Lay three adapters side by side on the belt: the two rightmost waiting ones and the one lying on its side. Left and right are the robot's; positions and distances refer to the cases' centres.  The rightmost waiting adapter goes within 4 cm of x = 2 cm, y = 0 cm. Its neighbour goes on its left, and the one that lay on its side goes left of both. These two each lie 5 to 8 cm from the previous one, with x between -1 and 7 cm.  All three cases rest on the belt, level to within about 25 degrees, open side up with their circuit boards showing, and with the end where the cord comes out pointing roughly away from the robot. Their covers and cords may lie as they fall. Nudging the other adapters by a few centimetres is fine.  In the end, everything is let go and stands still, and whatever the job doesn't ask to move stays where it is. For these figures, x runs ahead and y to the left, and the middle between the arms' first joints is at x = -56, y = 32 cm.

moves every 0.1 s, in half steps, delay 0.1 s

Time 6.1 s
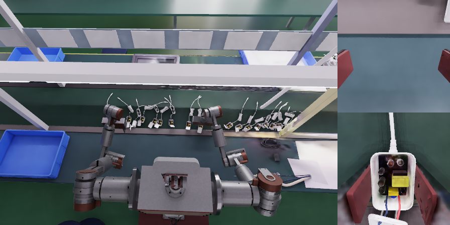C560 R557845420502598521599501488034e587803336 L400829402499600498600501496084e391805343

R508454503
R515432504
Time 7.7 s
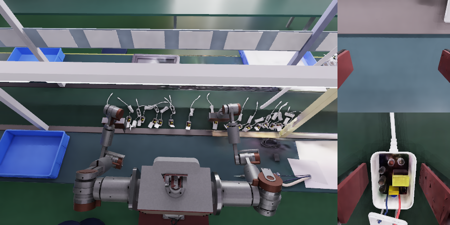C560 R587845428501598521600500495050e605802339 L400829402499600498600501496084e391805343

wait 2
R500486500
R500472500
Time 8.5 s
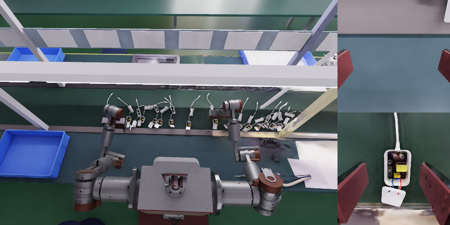C560 R584832427501598521600500494050e603799343 L400829402499600498600501496084e391805343

R375464487500508500500
R371480485500510500500
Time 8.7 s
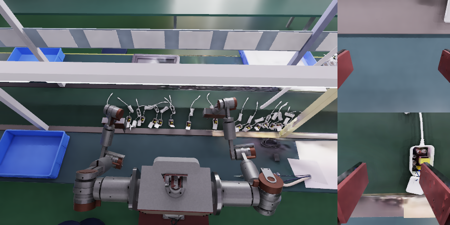C560 R572827426501598521600501491050e596796346 L400829402499600498600501496084e391805343

R369490484500510500505
R369492484500508500505
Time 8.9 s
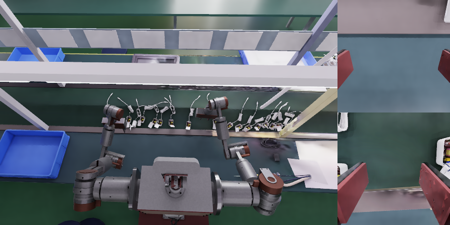C560 R562826425502598521599501487050e589795346 L400829402499600498600501496084e391805343

R383508486500506500500
R399524487500504500500
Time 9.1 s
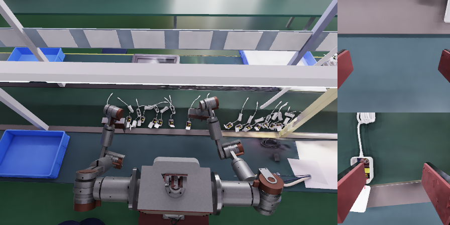C560 R545826422503598520599501483055e577793346 L400829402499600498600501496084e391805343

R438528492
R467524494
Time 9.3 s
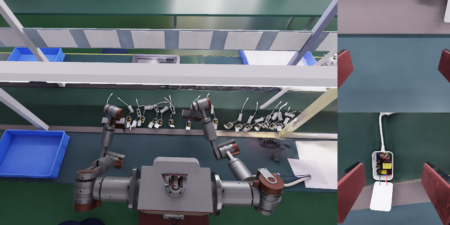C560 R536828421503598520598501482055e572792345 L400829402499600498600501496084e391805343

R488514498e506502503
R496504499e511500507
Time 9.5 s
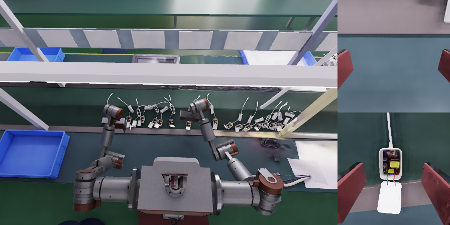C560 R534830421503598520598501482055e570792344 L400829402499600498600501496084e391805343

hold
hold
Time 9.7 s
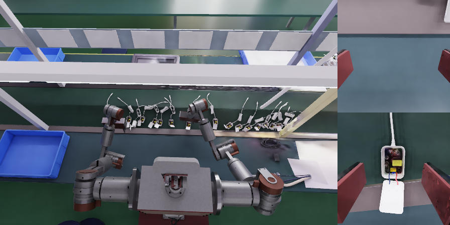C560 R533831421503598520598501482055e571792344 L400829402499600498600501496084e391805343

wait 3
R501508504 L509498507500500500494
R499516506 L518494516500500500494
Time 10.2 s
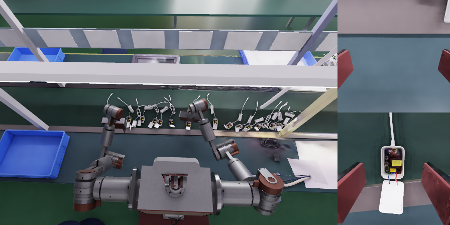C560 R533831421503598520598501482055e571792344 L400829402499600498600501496083e391805343

R499534508 L539488533502500500481
R500550512 L557482549502502498483
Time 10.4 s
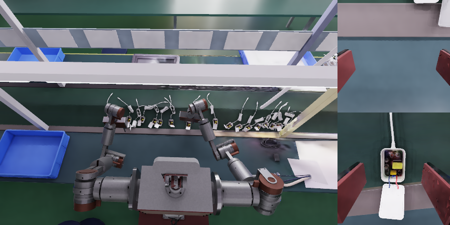C560 R533833422503598521598501482055e572792344 L403828405499600498600501496075e393804345

R501552508e516510498 L575478564502502498468
R500548502e520512497 L587478575502500498472
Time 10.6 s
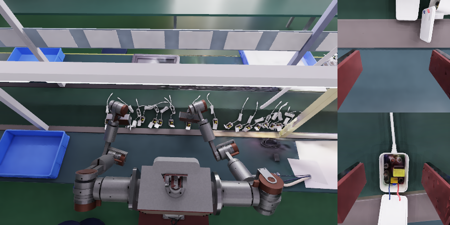C560 R533837423503598521598501482055e572793344 L407827408499600499600501496066e396802348

R502534500 L580496568502502498480
R500524498 L566514556502502500488
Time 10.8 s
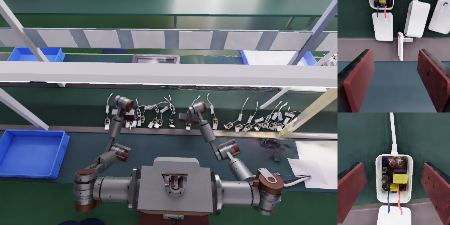C560 R533843423503598520598501482055e574794344 L419825418500600499600500495038e402797355

R500514500500500500469 L541522535502500500494
R500506500500500500469 L521520519e495494507
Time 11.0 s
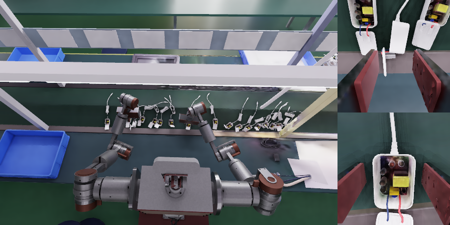C560 R533845423503598521598501482047e574795343 L425827423500600500600500495032e405794357

R500500500500500500485 L507510507e488496504
R500500500500500500490e509500505
